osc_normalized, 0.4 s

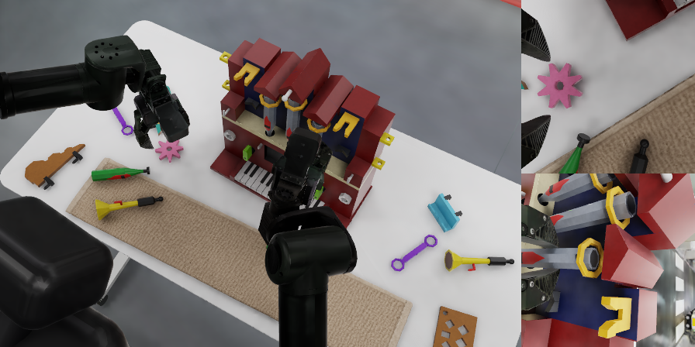R 583 -105 236, 88 18 -45, 17 -98 -5, 24. L 528 243 45, -1 0 -100, -87 49 0, 66. Camera 5 -327 1204, 42 25 -87, 51 -86 0

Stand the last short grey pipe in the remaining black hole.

[0.042, 0.001, 0.120, -0.011, -0.117, -0.009, 0.74, 0.000, 0.000, 0.000, 0.000, 0.000, 0.000, -0.39]
